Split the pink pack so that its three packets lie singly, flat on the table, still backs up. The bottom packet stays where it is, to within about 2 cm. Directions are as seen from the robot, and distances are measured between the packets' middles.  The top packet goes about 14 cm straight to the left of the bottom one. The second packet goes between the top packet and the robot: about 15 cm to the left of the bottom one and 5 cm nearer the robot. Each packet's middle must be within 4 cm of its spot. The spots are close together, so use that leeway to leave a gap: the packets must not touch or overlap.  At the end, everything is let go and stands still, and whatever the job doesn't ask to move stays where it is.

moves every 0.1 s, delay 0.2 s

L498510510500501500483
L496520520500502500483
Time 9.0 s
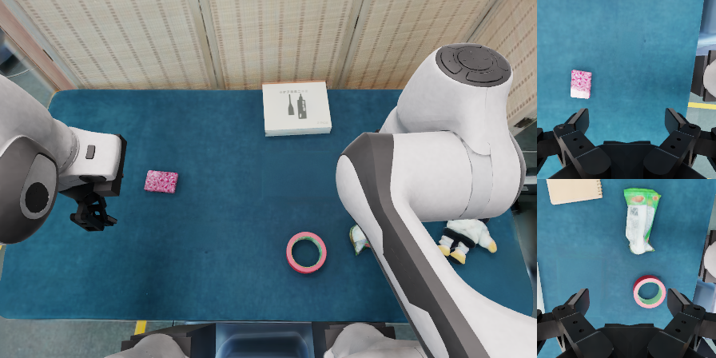C568 R547647303500600498506498400085e553561186 L422646297501600499504499400085e427562179

L494531529500503500484
L492540535499504500500
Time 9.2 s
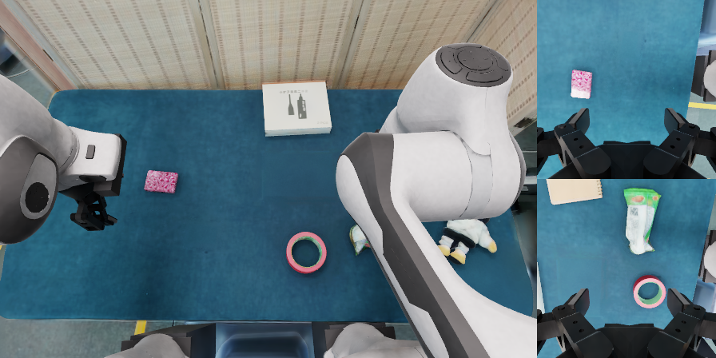C568 R547647303500600498506498400085e553561186 L422646298501600501504501400069e426561180

L491544536498505500500
L491546536497505501500
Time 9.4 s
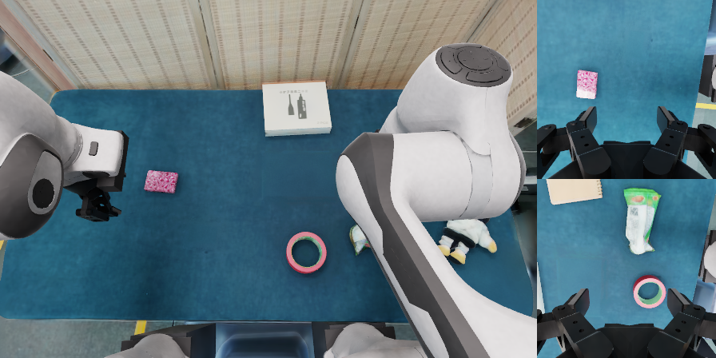C568 R547647303500600498506498400085e553561186 L422650303501600502503502400068e426559185

L491544537497505501500
L491541537498505501500
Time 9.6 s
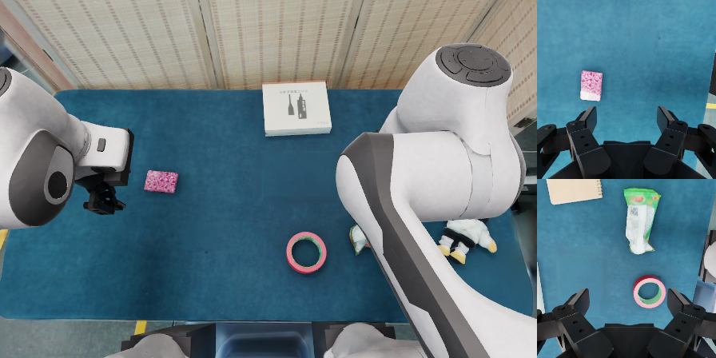C568 R547647303500600498506498400085e553561186 L421656307501600502501502400068e426557192

L490541537498505501500
L490542537499505501500
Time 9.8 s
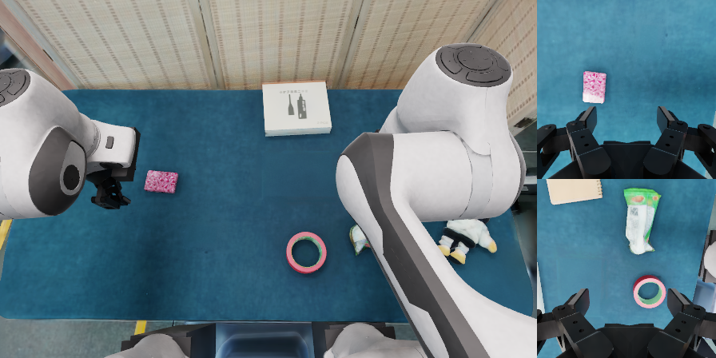C568 R547647303500600498506498400085e553561186 L420662312501600501500501400068e425555200

L491542536499505501500
L491544534499505501500
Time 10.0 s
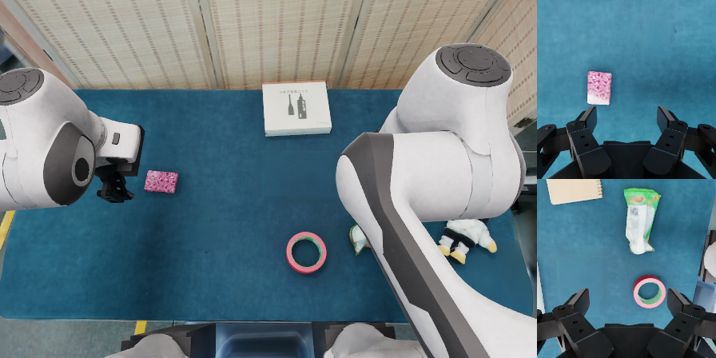C568 R547647303500600498506498400085e553561186 L419667316501600501498501400068e425554208

L492545533498505501500
L493545532499505501500
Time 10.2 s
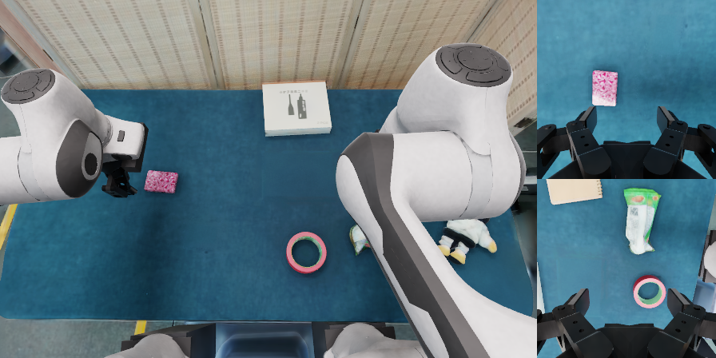C568 R547647303500600498506498400085e553561186 L418673321501600502496502400068e425554216

L494546530499505501500
L495544527499505501500
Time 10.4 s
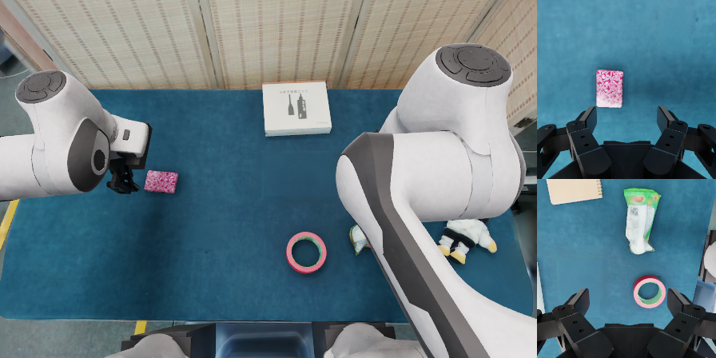C568 R547647303500600498506498400085e553561186 L417678324501600501495501400068e424554223

L495540522499504501500
L496534519499503501500
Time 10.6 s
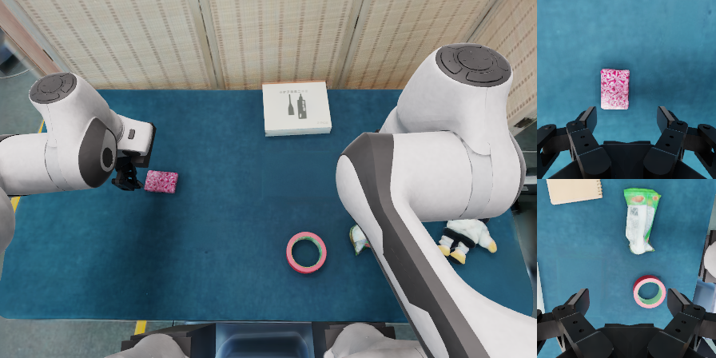C568 R547647303500600498506498400085e553561186 L417684328500600501493501400068e424555230

L497527515
L497522512
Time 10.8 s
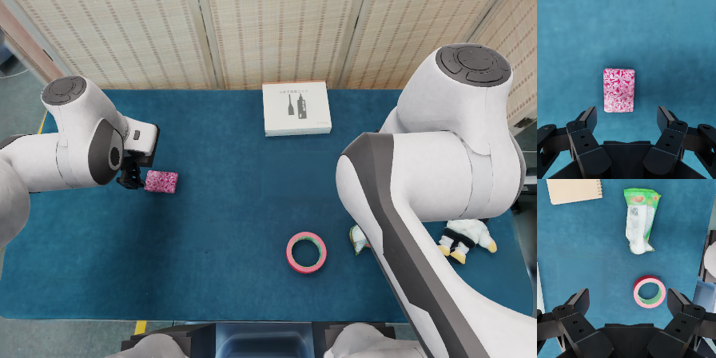C568 R547647303500600498506498400085e553561186 L416689330500600501492501400068e424556236

L498519510
L498517508
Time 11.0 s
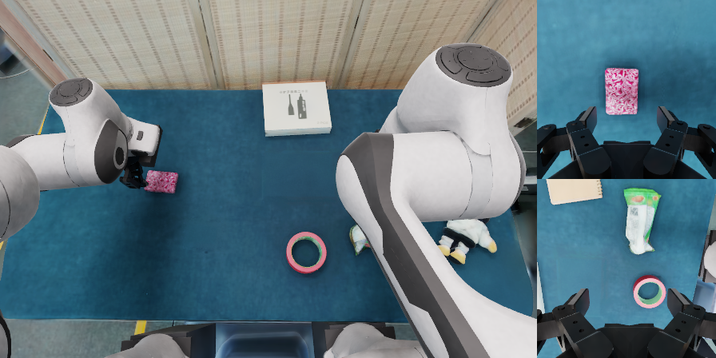C568 R547647303500600498506498400085e553561186 L416692331500600500492500400068e424557240

L498517507
L499517506
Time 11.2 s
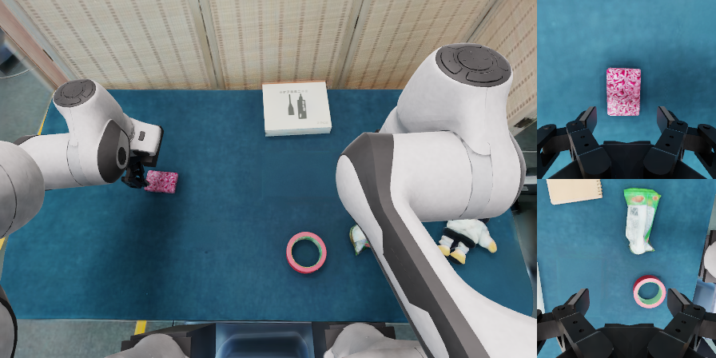C568 R547647303500600498506498400085e553561186 L416694332500600500492500400068e424558241

L499517506
L499517506
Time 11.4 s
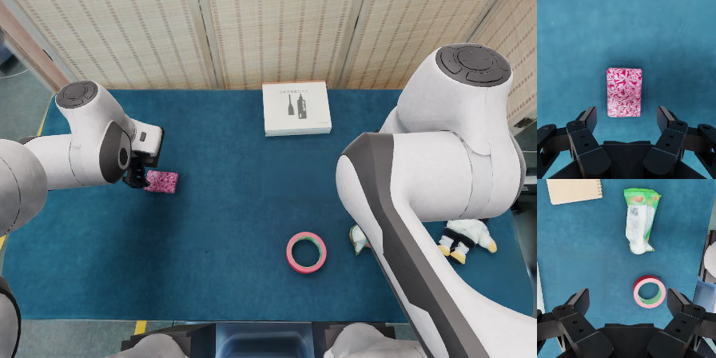C568 R547647303500600498506498400085e553561186 L416695332500600500492500400068e424558243

L499514506
L499511506
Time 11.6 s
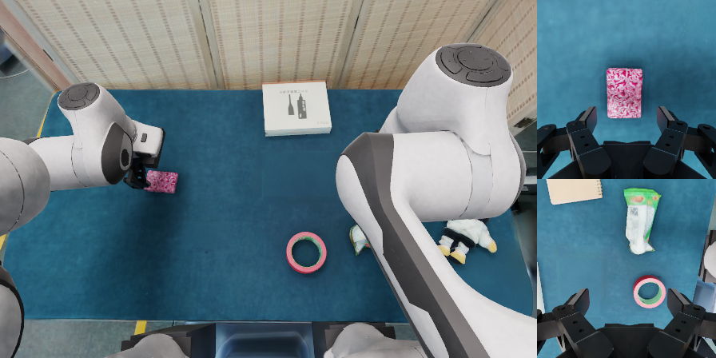C568 R547647303500600498506498400085e553561186 L416697332499600500492500400068e424559244

L499508505
L499507505
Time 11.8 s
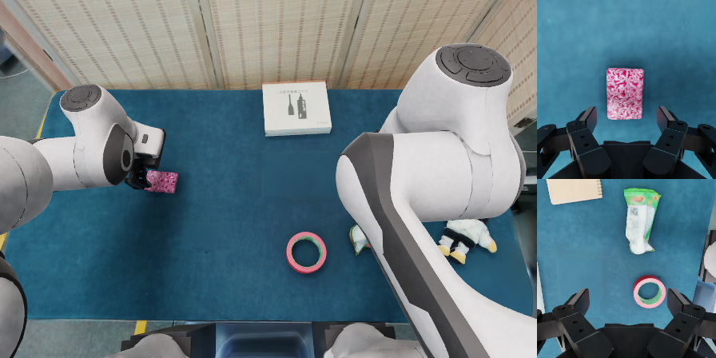C568 R547647303500600498506498400085e553561186 L416698333499600500492500400068e424559245

L500506504
L500505503
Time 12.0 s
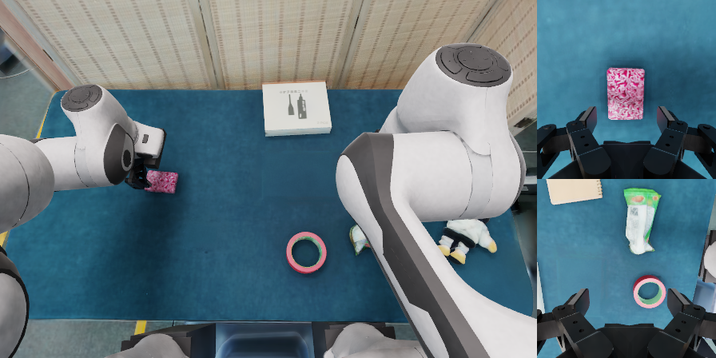C568 R547647303500600498506498400085e553561186 L415698333499600500491500400068e424560246

L501503501
hold
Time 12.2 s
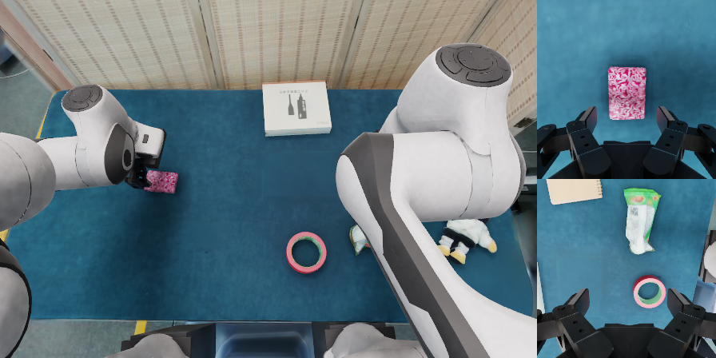C568 R547647303500600498506498400085e553561186 L415699334499600500490500400068e424560247

hold
hold
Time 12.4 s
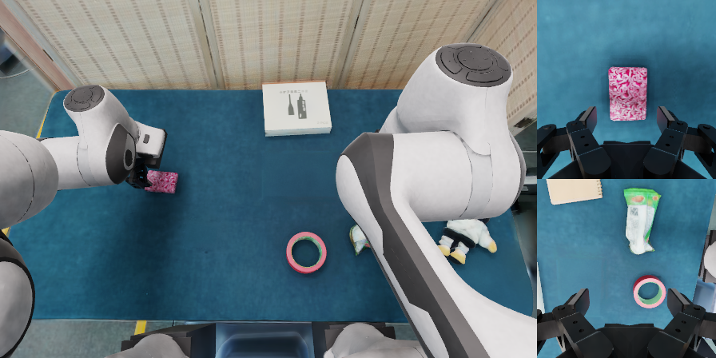C568 R547647303500600498506498400085e553561186 L415700334499600500490500401068e424560247

hold
hold
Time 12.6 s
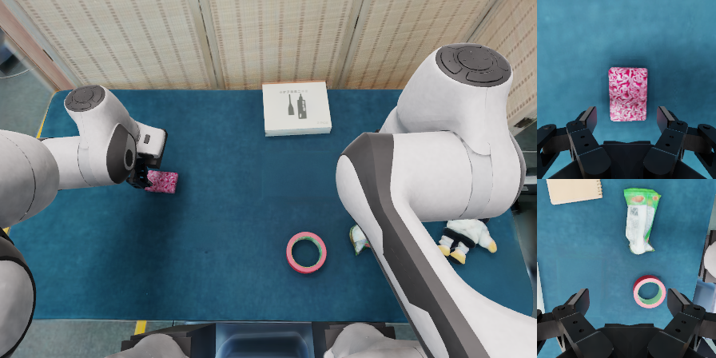C568 R547647303500600498506498400085e553561186 L415700334499600500490500400068e424560248

hold
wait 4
L501506499
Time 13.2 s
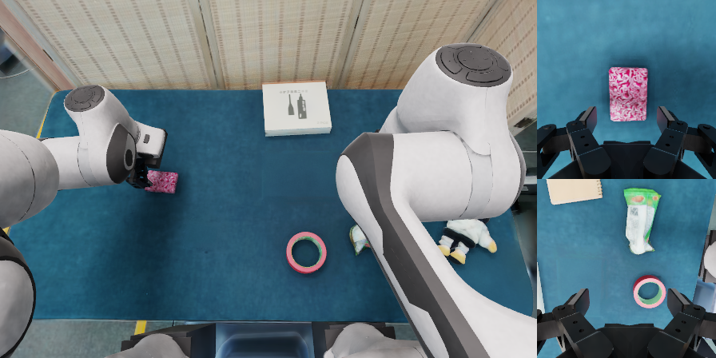C568 R547647303500600498506498400085e553561186 L415700334499600500490500400068e424560248

L502515498
L502524497
L502531497
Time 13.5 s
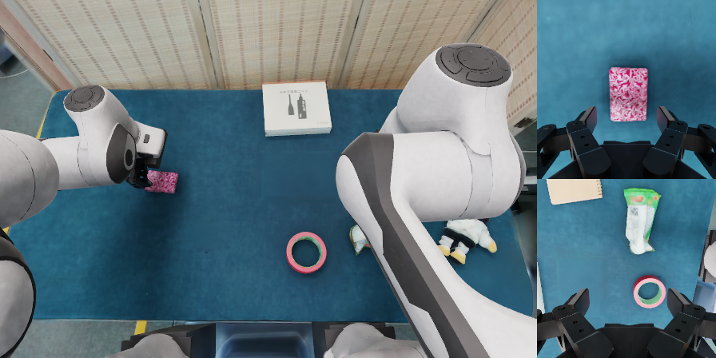C568 R547647303500600498506498400085e553561186 L415701334499600501490501400068e424561248

L502533497
L502528498
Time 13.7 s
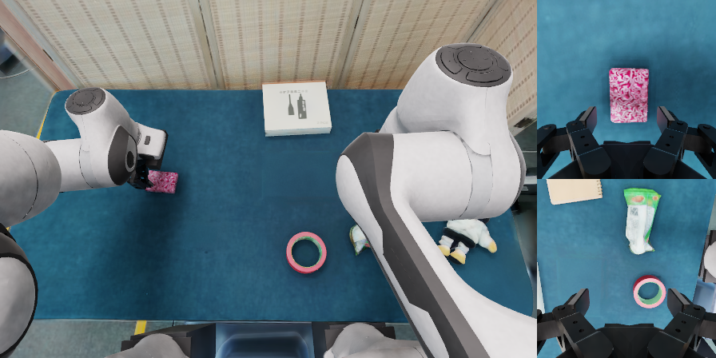C568 R547647303500600498506498400085e553561186 L415703334499600501490501400068e424561250

L502524499
L502519500
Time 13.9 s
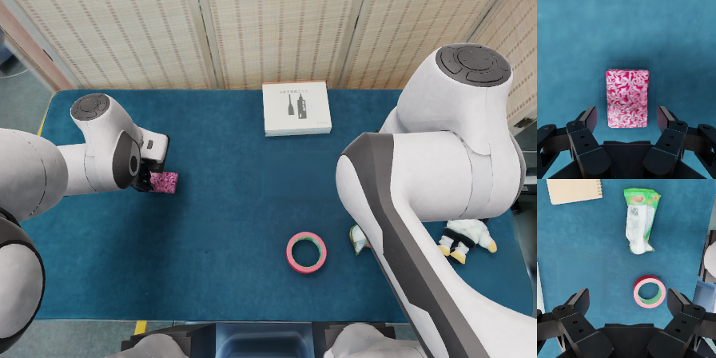C568 R547647303500600498506498400085e553561186 L415707333499600501490501400068e424563252

L502516501
L503515501
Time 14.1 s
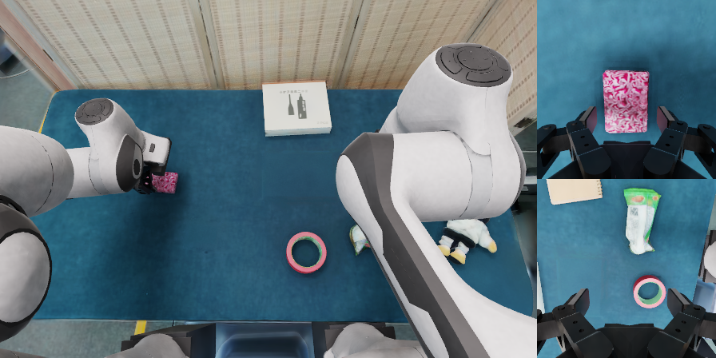C568 R547647303500600498506498400085e553561186 L415710333499600501490500400068e424564254

L503513502
L503513502
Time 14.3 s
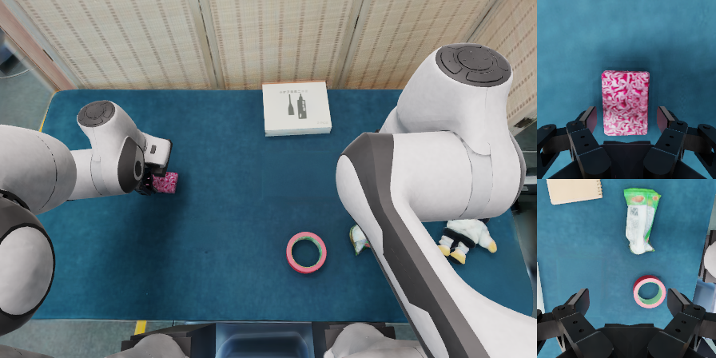C568 R547647303500600498506498400085e553561186 L415711333499600501490501400068e424564255

L503514502
L503514502
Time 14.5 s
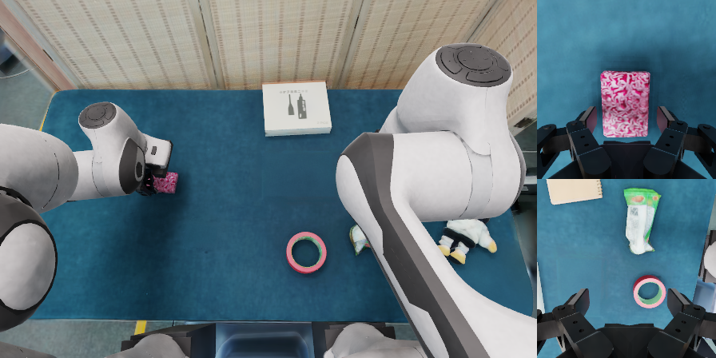C568 R547647303500600498506498400085e553561186 L415712333499600501490501400068e424565256

L503512502
L503510502
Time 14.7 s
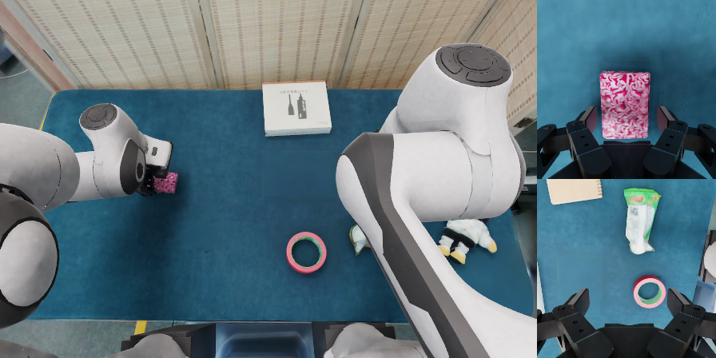C568 R547647303500600498506498400085e553561186 L415713333499600501490501400068e424565257

L503507503
L503506503
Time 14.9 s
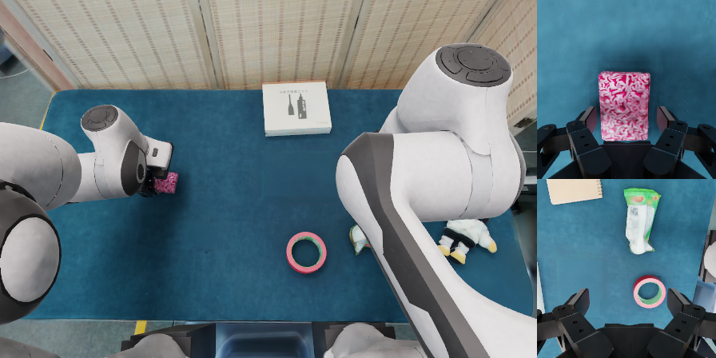C568 R547647303500600498506498400085e553561186 L415714333499600501490500400068e424565257

L503505503
L502504502
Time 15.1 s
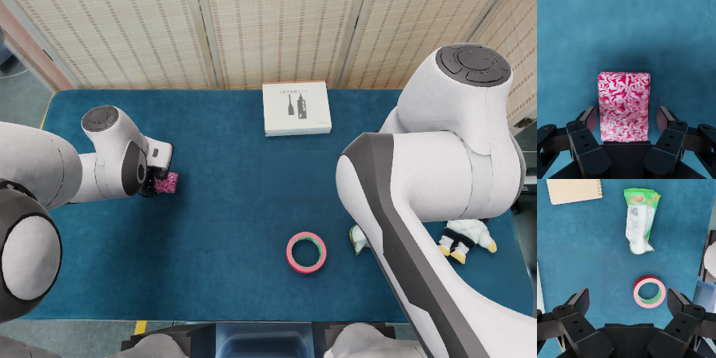C568 R547647303500600498506498400085e553561186 L416714333499600500490500400068e424566258

L500503502
hold
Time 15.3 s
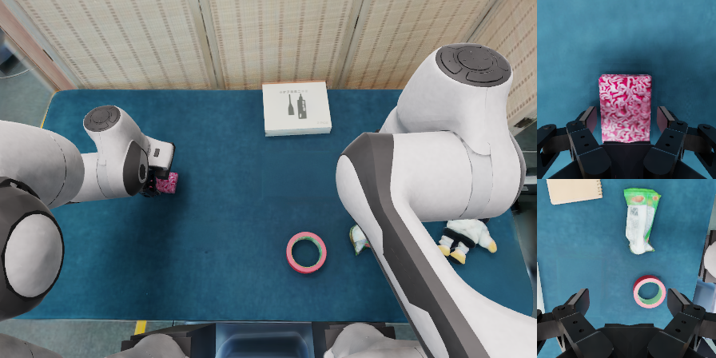C568 R547647303500600498506498400085e553561186 L416715333499600500490500401068e424566258

hold
hold
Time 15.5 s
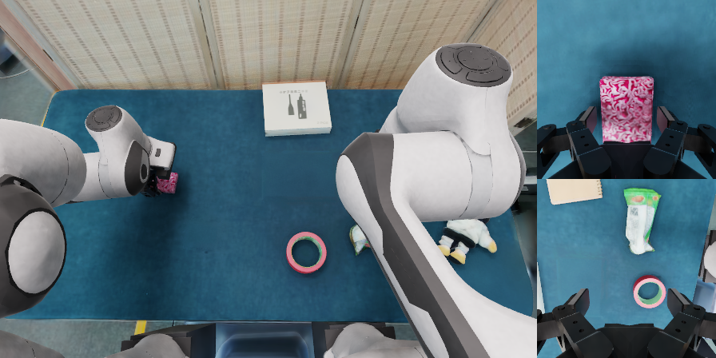C568 R547647303500600498506498400085e553561186 L416715333499600500490500401068e424566259

L499499499
L499499499
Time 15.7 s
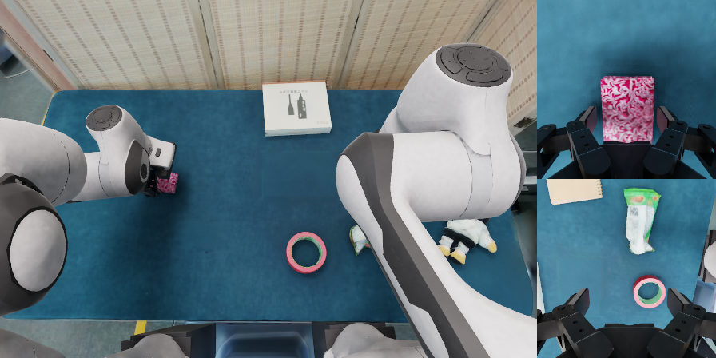C568 R547647303500600498506498400085e553561186 L416715334499600500490500400068e424567259

hold
hold
